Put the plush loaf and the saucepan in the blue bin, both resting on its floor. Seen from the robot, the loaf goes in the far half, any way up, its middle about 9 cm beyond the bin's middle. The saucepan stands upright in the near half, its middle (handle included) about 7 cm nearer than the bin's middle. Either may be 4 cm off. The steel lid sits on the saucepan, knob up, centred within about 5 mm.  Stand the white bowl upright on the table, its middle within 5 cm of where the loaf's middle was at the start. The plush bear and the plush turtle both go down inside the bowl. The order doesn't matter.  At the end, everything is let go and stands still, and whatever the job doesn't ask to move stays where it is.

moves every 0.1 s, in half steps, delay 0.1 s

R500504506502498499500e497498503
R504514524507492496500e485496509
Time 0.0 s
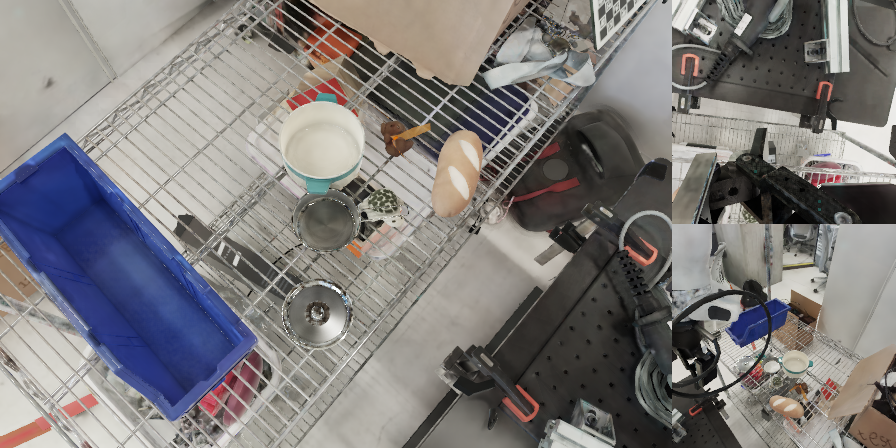C570 R567600281507596474451481415088e648501220

R508530551515482489500e470492521
R510548583523470483500e450488535
R509564612530456479500e430484550
R502574632532442473500e410484564
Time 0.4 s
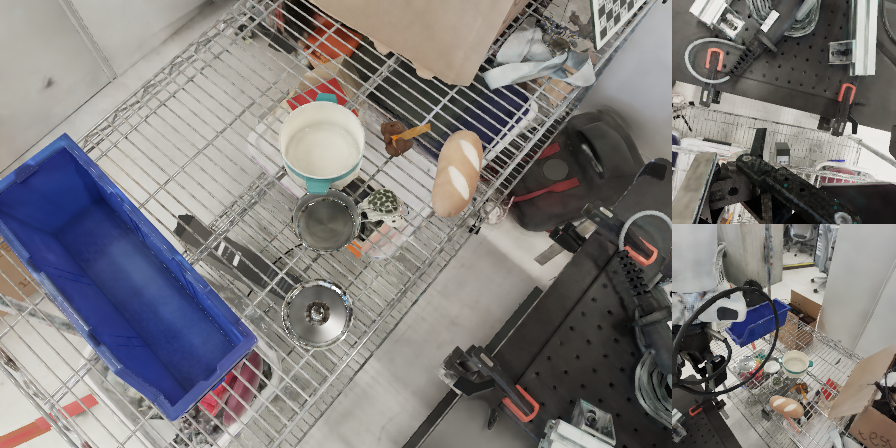C570 R569603286512597480455488411088e646501221

R492582646532430471500e394488577
R477586651529418468500e383494588
R461594649525408467500e377502597
R441604638519398466500e375512605
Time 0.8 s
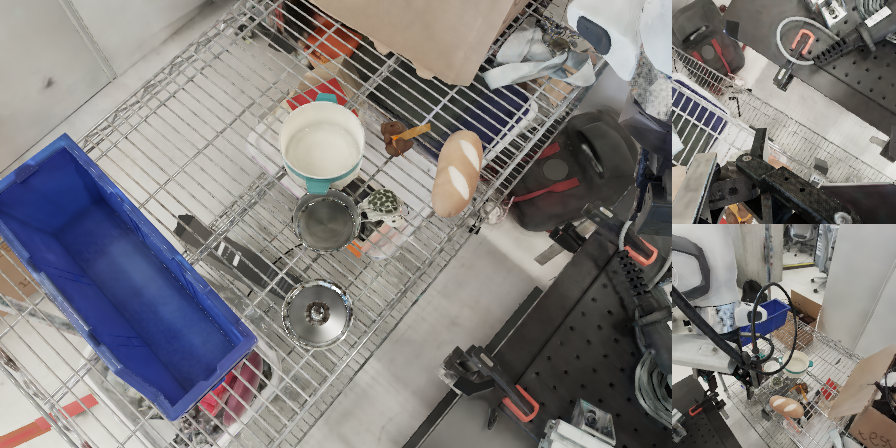C570 R569616307530595509492512401088e632499232

R423614619512392468500e376524607
R408624595503390470500e380534608
R401632566497390472500e387542606
R398634538492394475500e399550600
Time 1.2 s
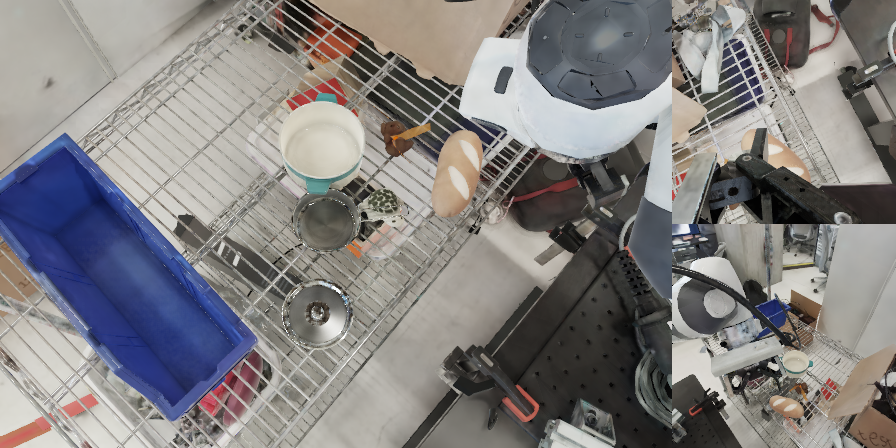C570 R562630321534589532540517410088e618500244

R403632517487400478500e411554593
R412624499483410484500e425554584
R422608489484424488500e441550572
R437586486485440492500e455542557
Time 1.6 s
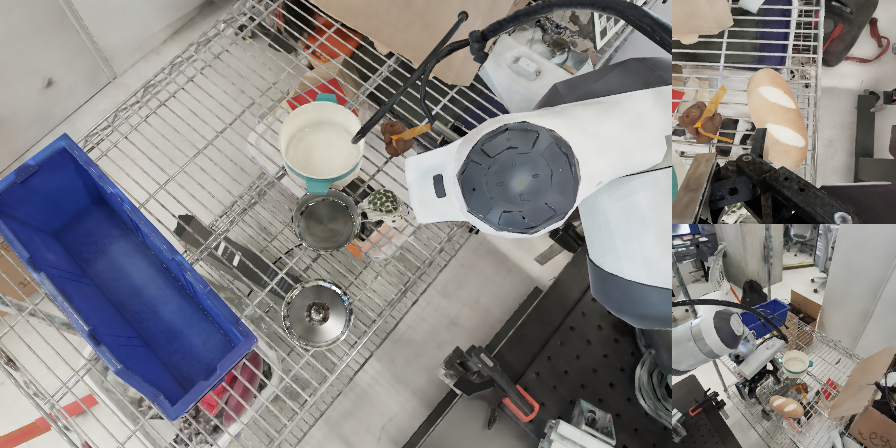C570 R548652322523587544584504446088e603508257

R454556493489458495500e471530542
R469530501494474499500e485518525
R479510509498484501500
R485500511500490502500
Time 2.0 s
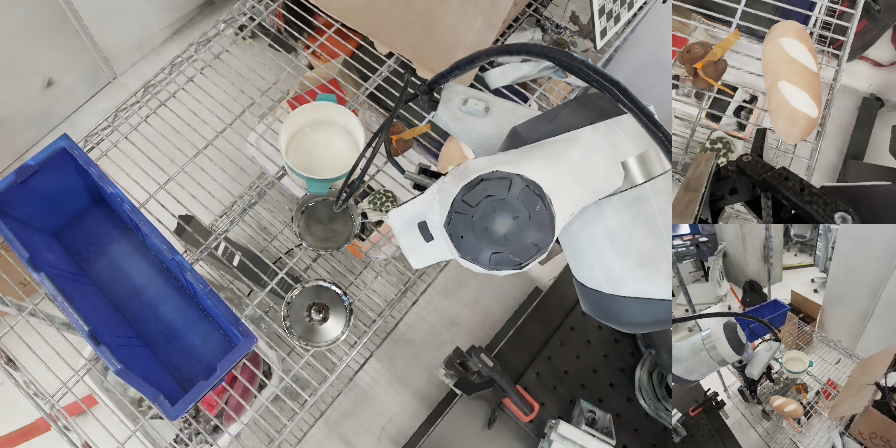C570 R543662320518588543593499464088e598512263

R489496510498494501500
R489498510
R492498508
R494500507
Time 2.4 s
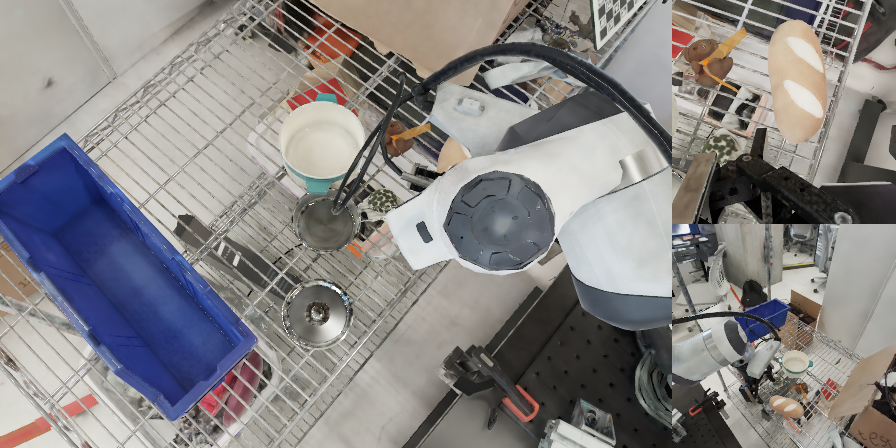C570 R542661320517588544594499466088e598512263

R497500503
hold
hold
hold
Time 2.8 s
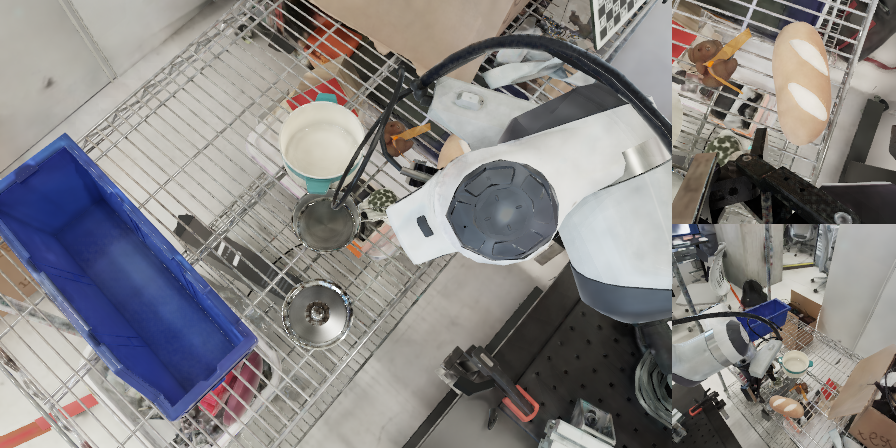C570 R541661321516589543595499467088e598513264

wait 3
R498530508500498500493
R497558514500496500493
R496564516502496500494
R495572519501498502493
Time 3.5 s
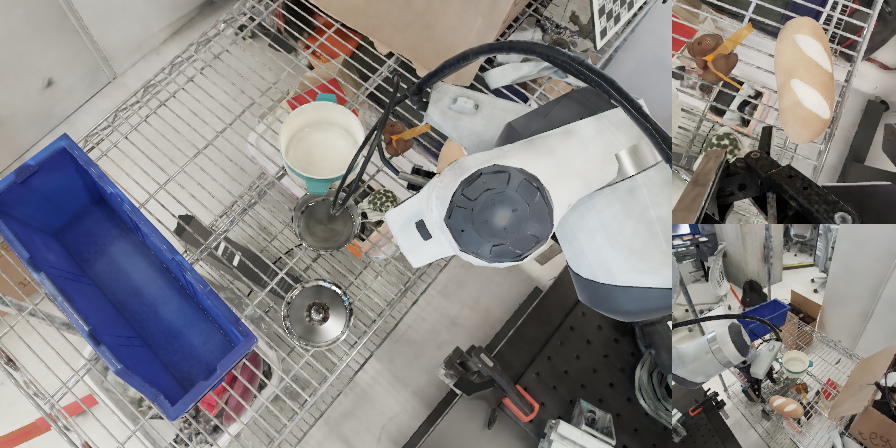C570 R541663321515589543595499469081e597514265

R493568519501500502493
R491558518503500503494
R491550518
R492534515
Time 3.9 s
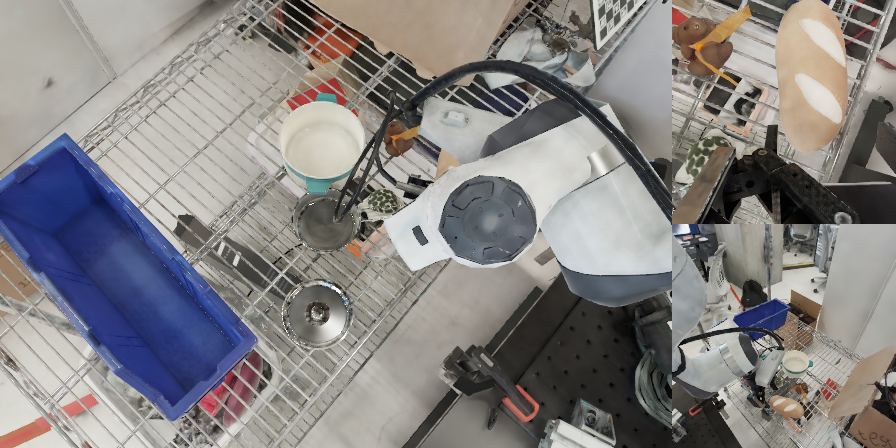C570 R541674323515589542596498471073e592520272

R493528511
R494522509
R494520507
R494520507
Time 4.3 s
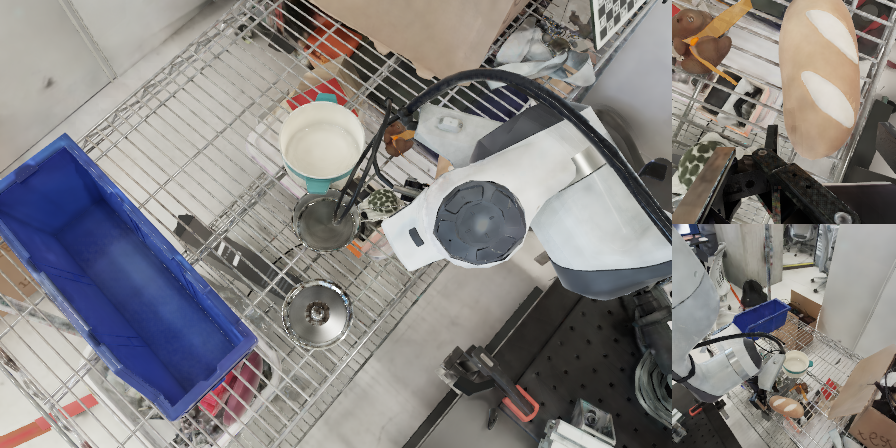C570 R541679324515589542596498472073e590524274

R496520507
R496520507
R497516505503500503500
R497510505
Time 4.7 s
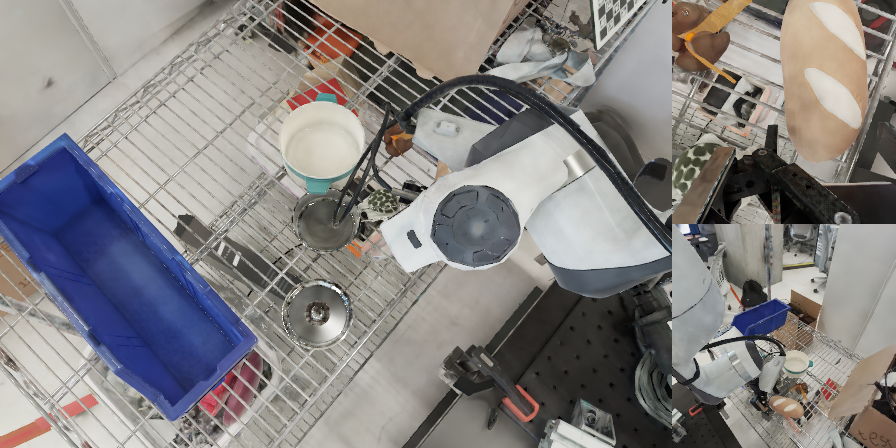C570 R540682325515589542596498472073e589526276

R497504503
R497500503506502501500
R497498503506502501500
hold
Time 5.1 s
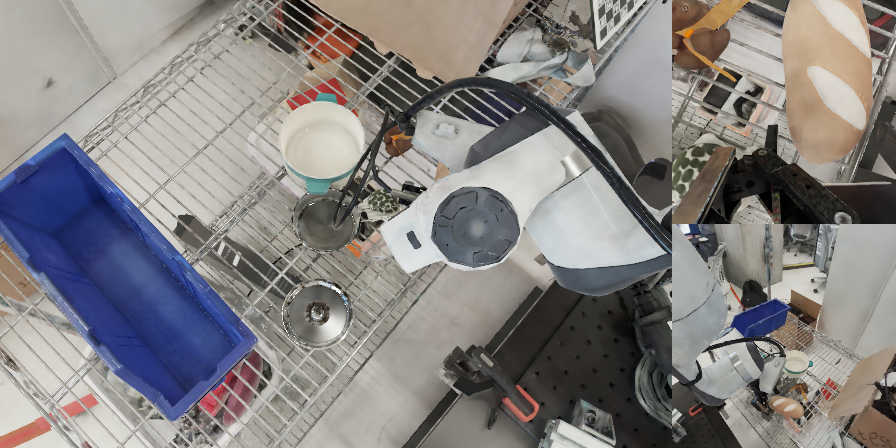C570 R540683325514590542596498472073e588526276

hold
hold
hold
hold
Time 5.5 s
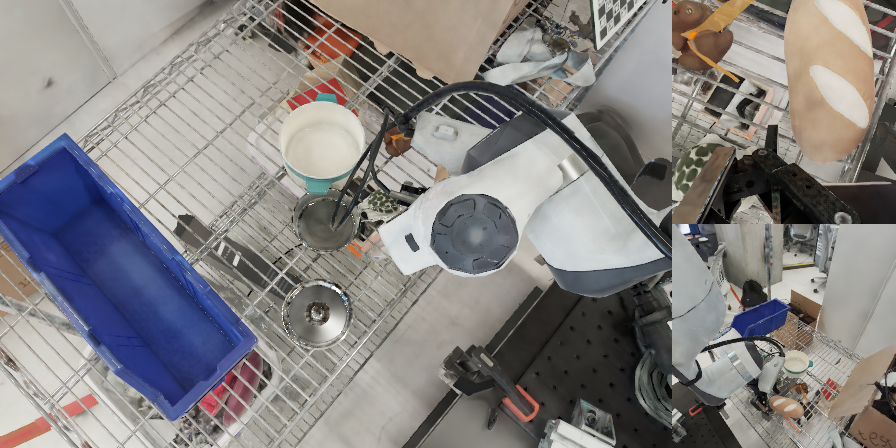C570 R540683325514589544596499472073e587526275

hold
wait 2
R502500500500500500460
R502500500500500500460
R502500500500500500460
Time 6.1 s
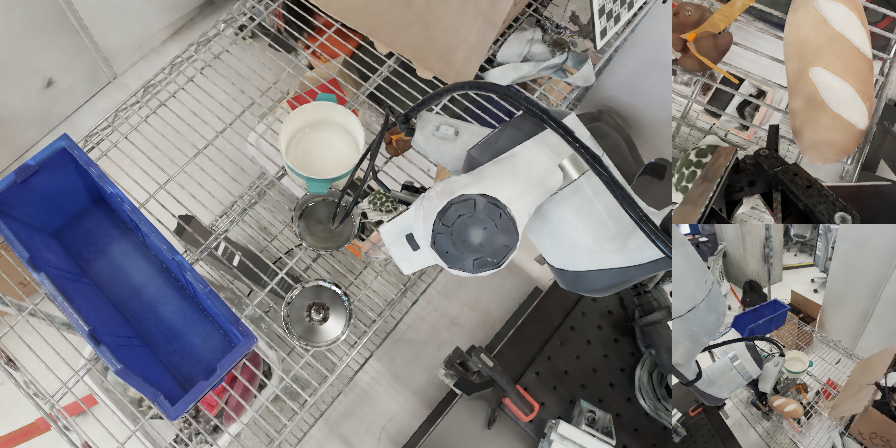C570 R540683325514589544596499472067e587526275

R502500500500500500460
R502500500500500500460
R502500500500500500460
R502500500500500500460
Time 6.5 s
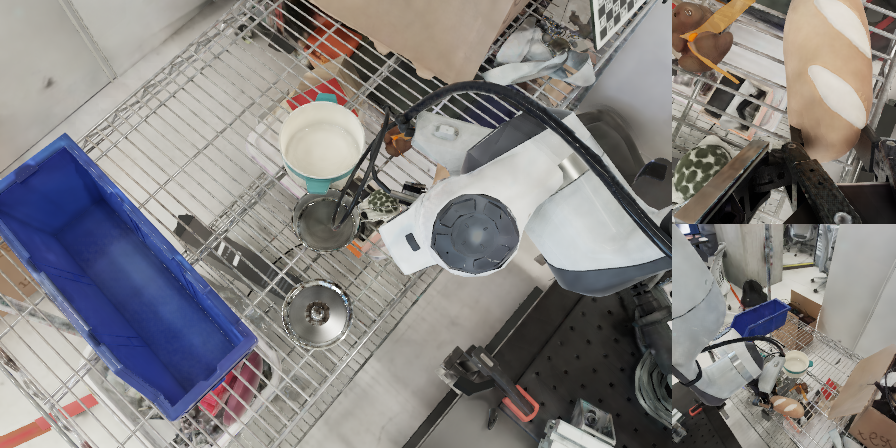C570 R540683325514589544596499472043e587526275

R502500500500500500460
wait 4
R500464498498514510490
R499426498495526519490
R491396496491536527490
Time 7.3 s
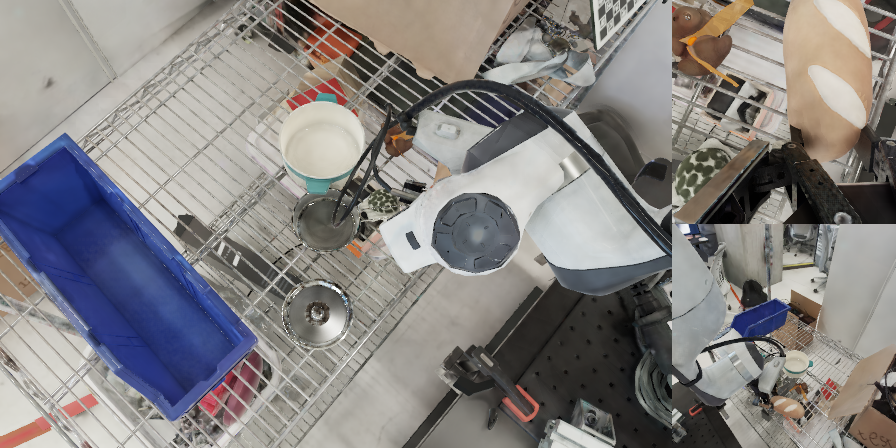C570 R540682326513589544595501469042e588525275

R484376490490542531490
R472376481490542531490
R461384474490540531490
R442402469490538531490
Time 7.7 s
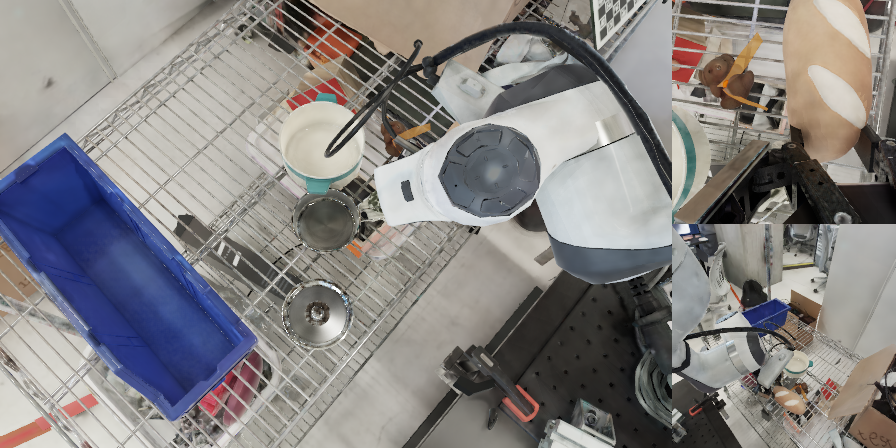C570 R536669328509592539586512450042e594519272

R427418469490538531490
R421434470491538529490
R414444474491538527490
R424456481492530523490
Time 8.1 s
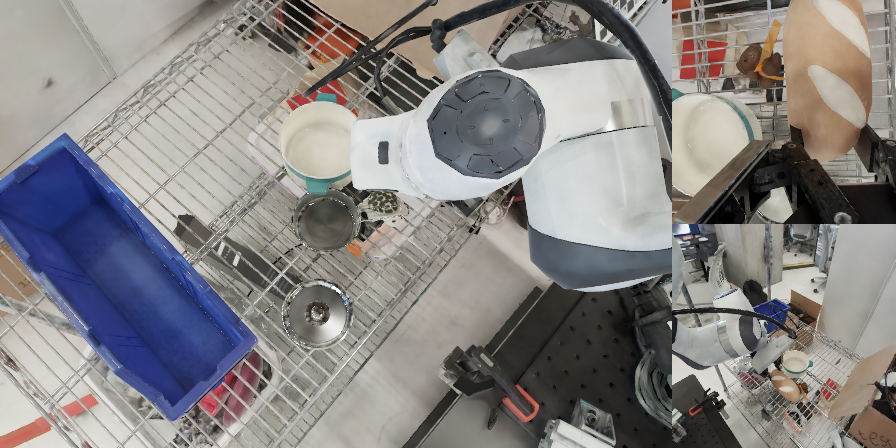C570 R524655324502594534569523432042e598514266

R423460485493530521490
R421460486493532521490
R427464486493530519490
R419464484493530519490
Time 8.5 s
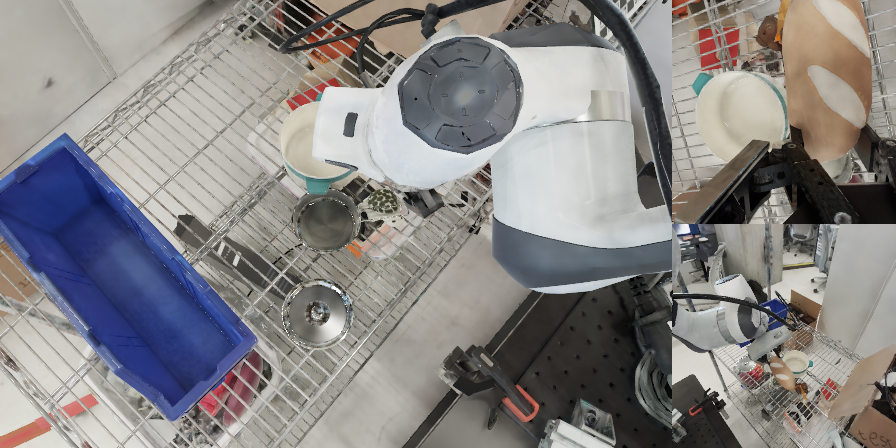C570 R513649323495595532555529422042e598513265

R416466483491532520490
R422470483492530516490
R418470484492530516490
R414468483491532518490
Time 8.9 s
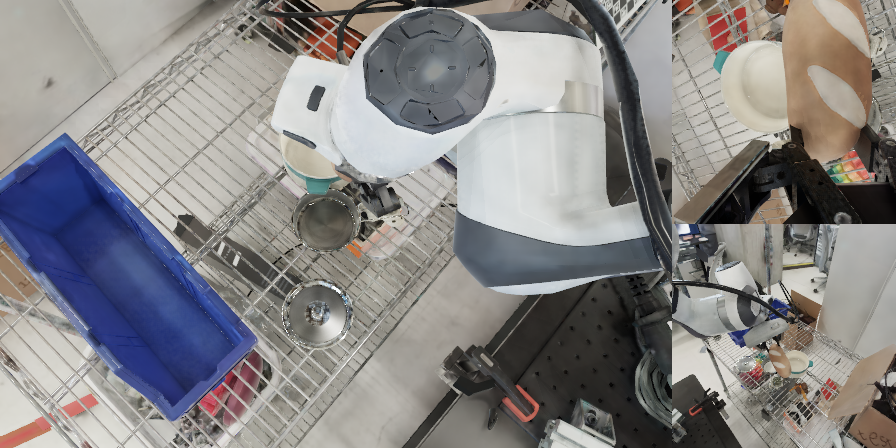C570 R502643321489595530539532414042e596514265

R419472484492528516490
R418470484492530516490
R414470483491532518490
R421472485492530516490
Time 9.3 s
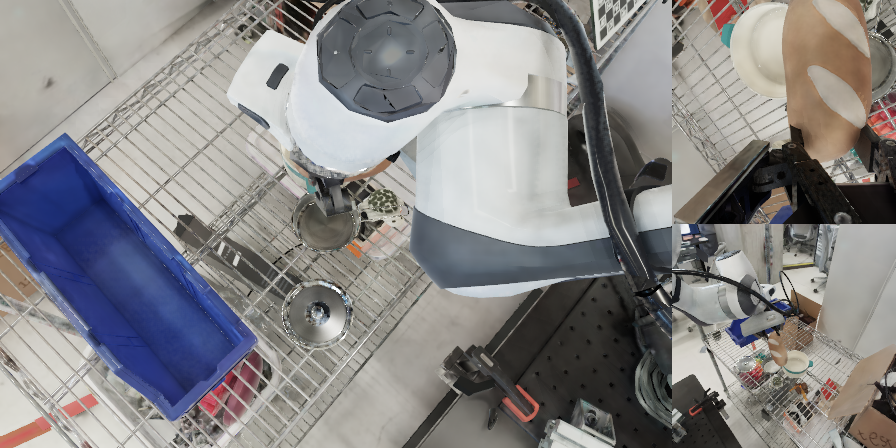C570 R492639320483594530524533409042e594515264

R418472484492530516490
R413470485489532518490
R421472486490530516490
R417472485492530516490
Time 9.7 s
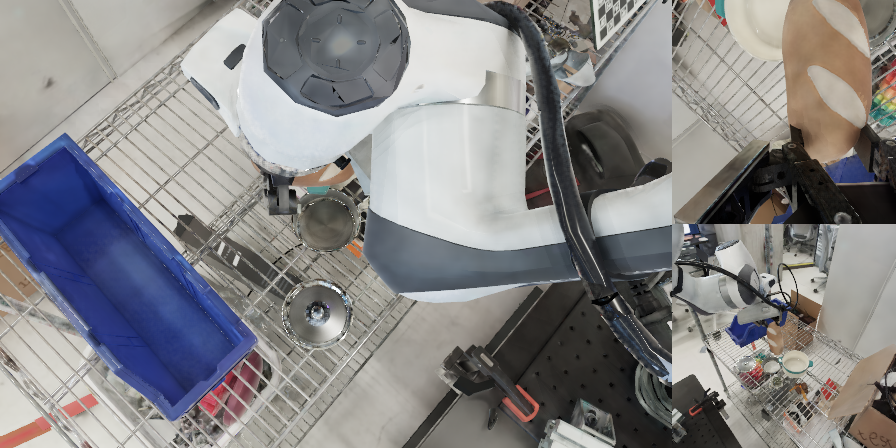C570 R480634318478593530506532406042e591517264

R411474484491532518490
R421478485492528515490
R416480481492530516490
R410480482491532518490
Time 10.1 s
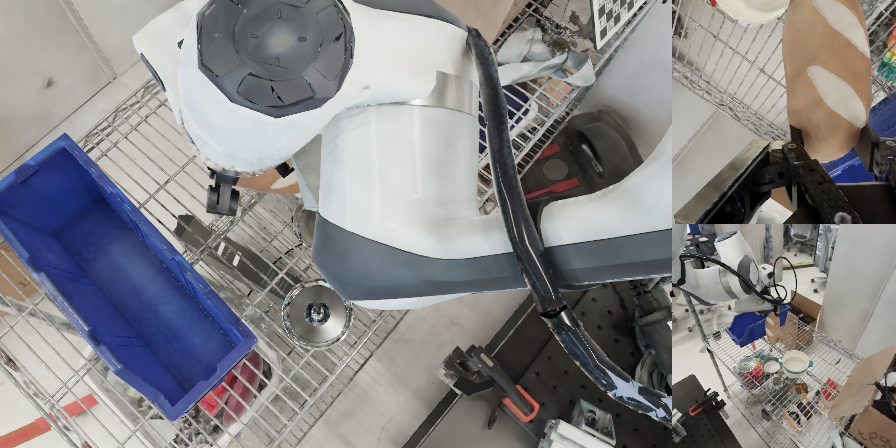C570 R467628316472591531487528405042e586519264

R419484484492530516490
R414486481492530516490
R408488479491532518490
R418492480492528515490
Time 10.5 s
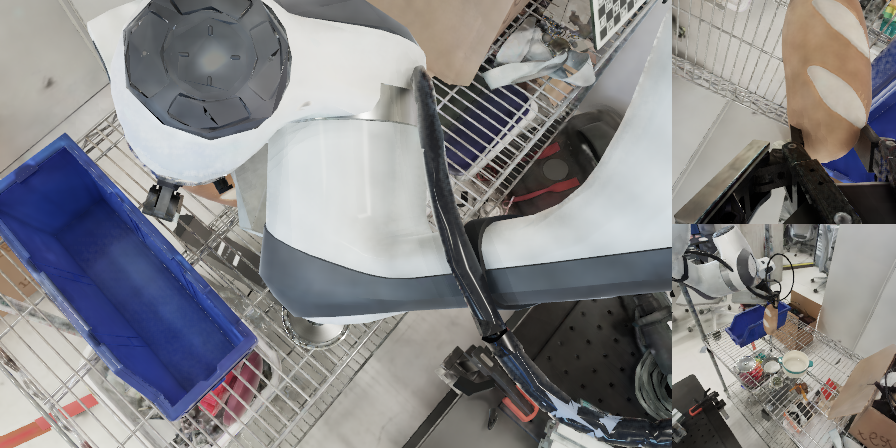C570 R456625314467588533470523407042e581523262

R413494478494530517490
R407496475494532517490
R417496479494528515490
R411500476494530517490
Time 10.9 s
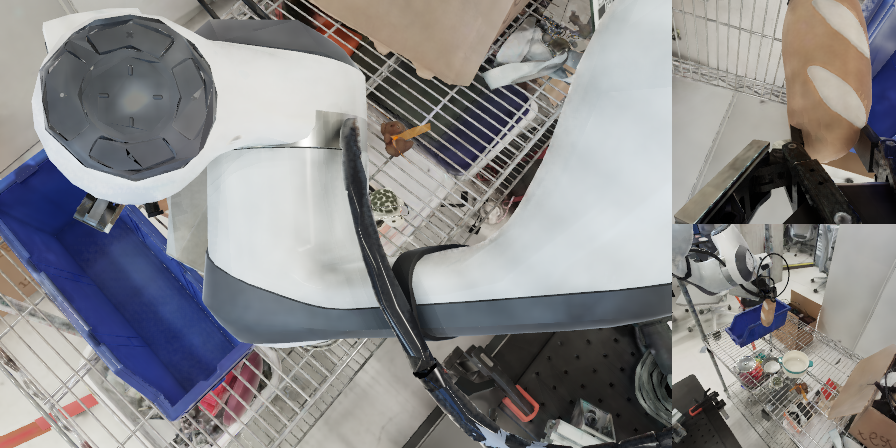C570 R446623311463586535456516412042e576527261

R413500478494530517490
R417502479496528516490
R436504484498520510490
R444504486498516508490
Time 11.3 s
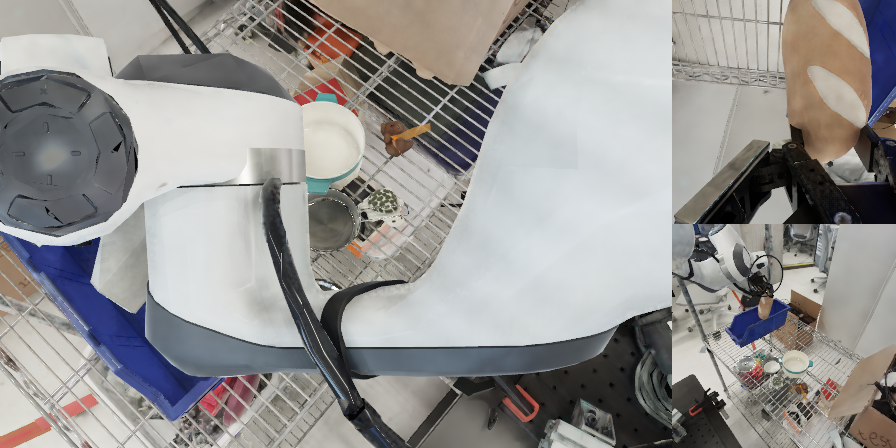C570 R433623308460583538441507420042e569534258

R451502490499516506490
R455500491499514506490
R459500490499512506490
R464502489499510504490
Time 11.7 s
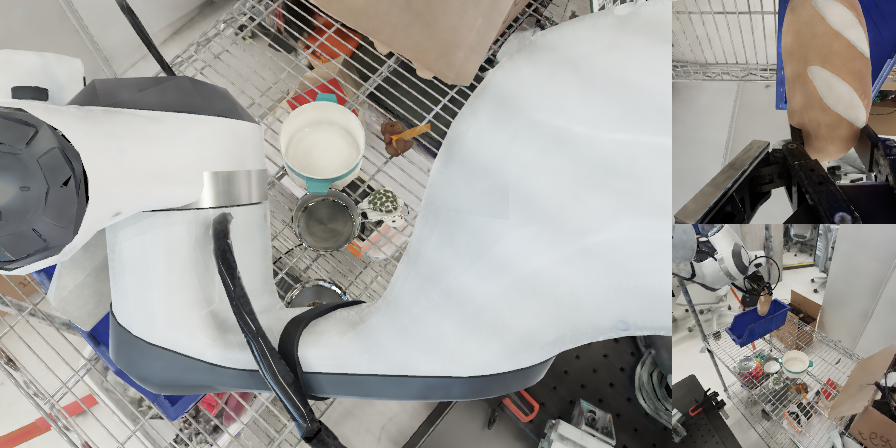C570 R428623306458582539435504424042e565538257

R469502490500510502490
R472502489500510502490
R472502489500510502490
R474502487500508502490
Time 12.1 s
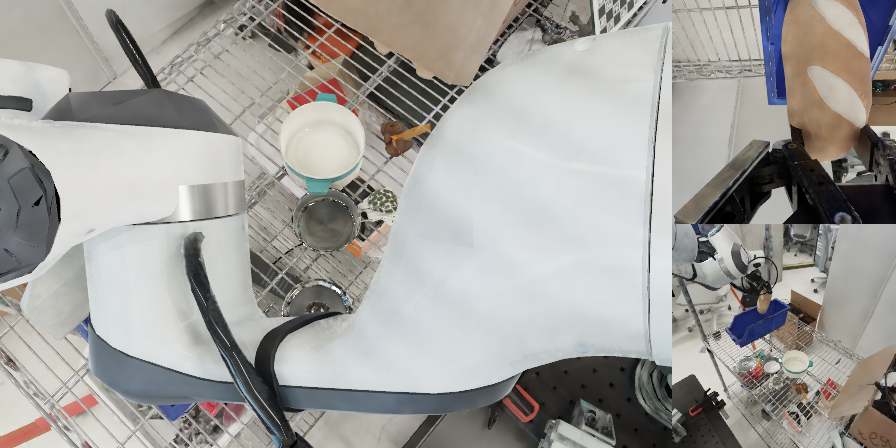C570 R424623306458581541432501427042e563541256

R478502488500506500490
R485502492
R489502493
R493502494
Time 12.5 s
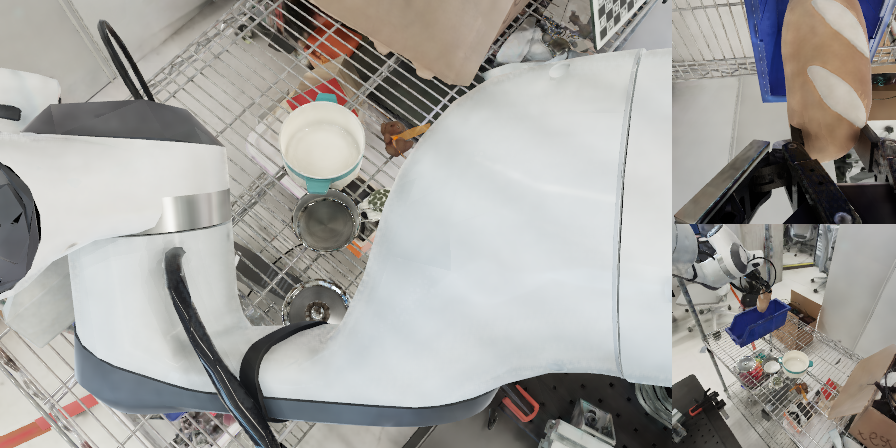C570 R421623305457580542430499429042e561544255

R496502493
R496502491
R496502491
R498502493
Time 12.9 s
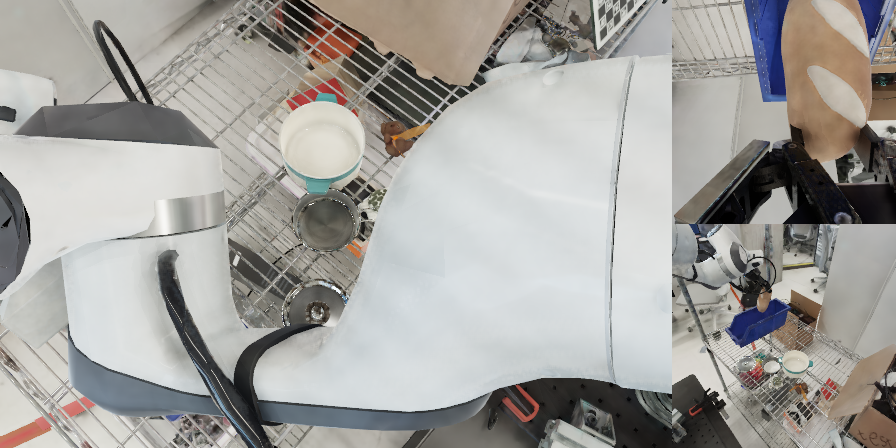C570 R421623305458580542429500429042e561545254

R499502498
hold
hold
hold
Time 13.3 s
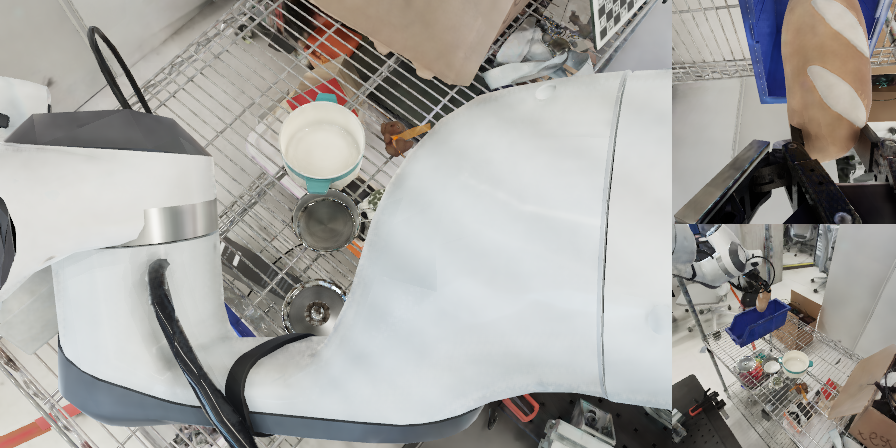C570 R420623304459581542429500430042e560545254

hold
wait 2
R500530502
R497560503
R495572505
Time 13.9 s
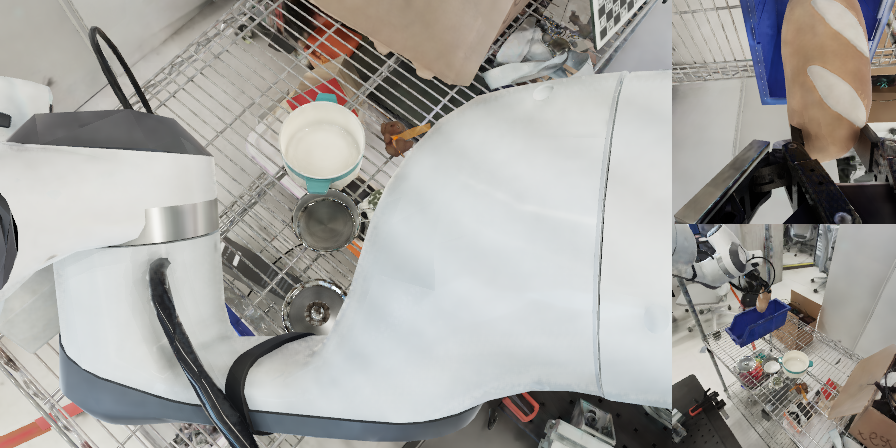C570 R421625304459581542429501430042e560546254

R488586507
R482588508500498506490
R480578507502498507490
R480576507502498507490
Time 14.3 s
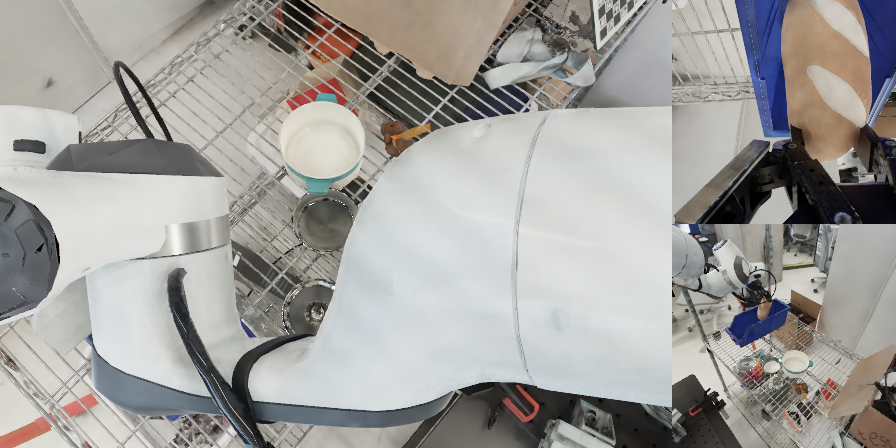C570 R421636305461582542429502430042e558551255

R480568505502498509490
R478558505502500509490
R480548505502500509490
R481528503502502509490
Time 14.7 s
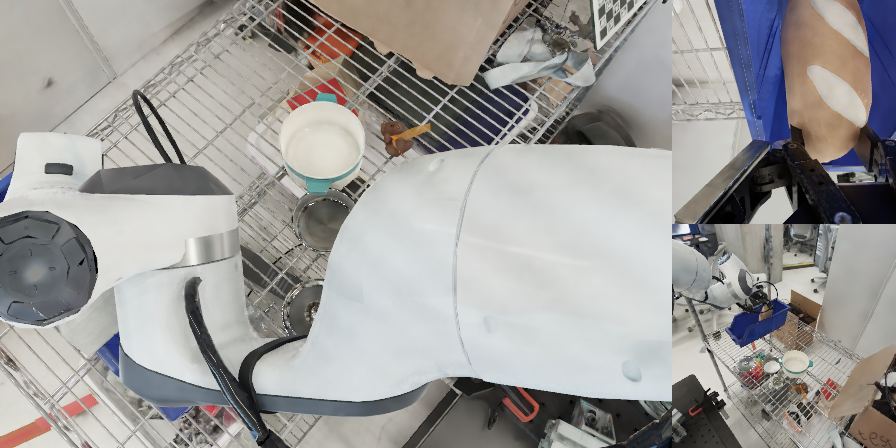C570 R421649306461582541430502429042e555559256

R483522502502502509490
R485518502502502509490
R487518501502500507490
R487518501502500507490
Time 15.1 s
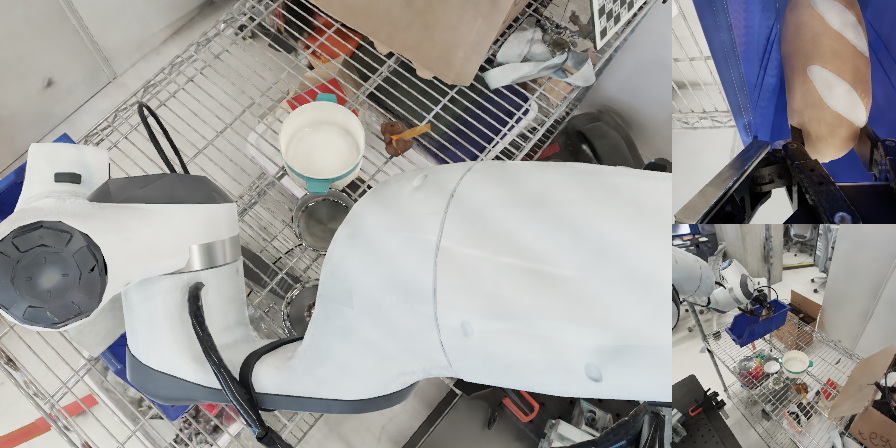C570 R420653306460582541430502429042e555563256

R487518501502500507490
R487518501502500507490
R487516501502500509490
R487514501502500509490
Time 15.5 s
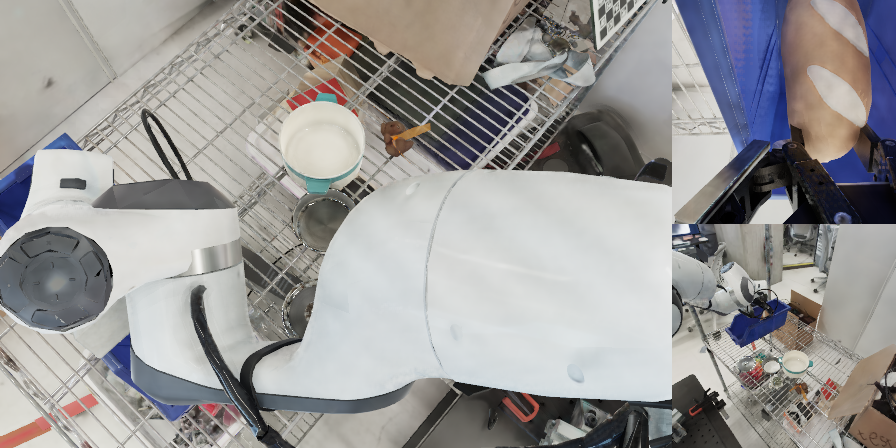C570 R420657306461582541430502428042e554566256

R489508501502502507490
R491502502502502507490
R491500502502502507490
R492500500502502507490
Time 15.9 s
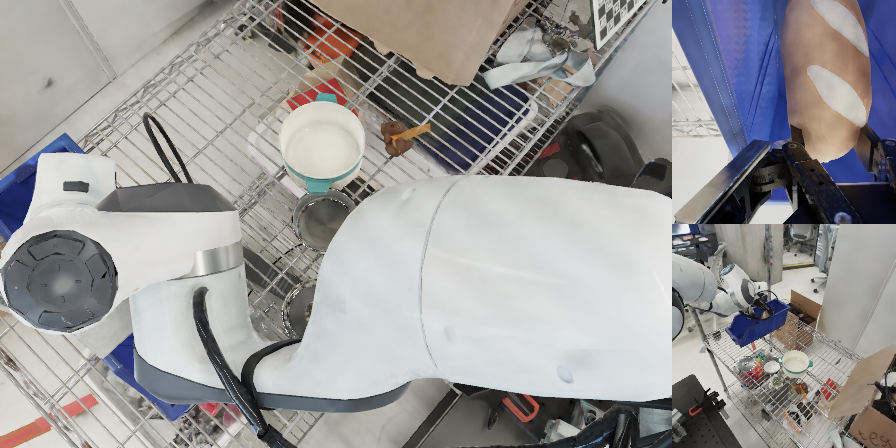C570 R419658306460582541430502428042e554568256

R494500500502502507490
R494502500502502507490
R496502501
hold
